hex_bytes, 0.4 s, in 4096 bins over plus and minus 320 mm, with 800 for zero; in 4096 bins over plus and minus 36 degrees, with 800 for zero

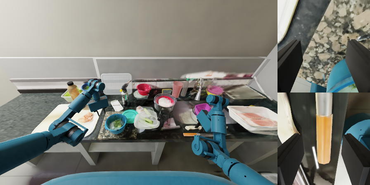R 490 680 448, -17 99 0, 2 0 -100, 38. L -314 625 561, 0 100 1, 85 0 52, 43. Base. Camera 763, 1 58 81, 100 -1 0

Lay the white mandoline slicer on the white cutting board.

7F57FE8047FA7EC7E57848027FD7FE8037F97F766E800800800
